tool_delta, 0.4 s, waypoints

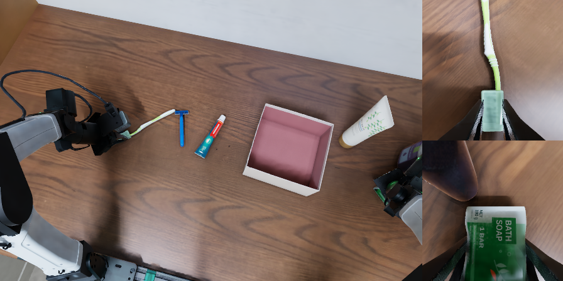R 504 743 124, 49 84 24, 45 -1 -89, 54. L -264 745 281, 51 82 25, 46 -1 -89, 20. Camera 760, 0 94 34, 100 0 0

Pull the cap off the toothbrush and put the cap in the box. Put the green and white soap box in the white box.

R515505409507515503494 L558484436519507519494
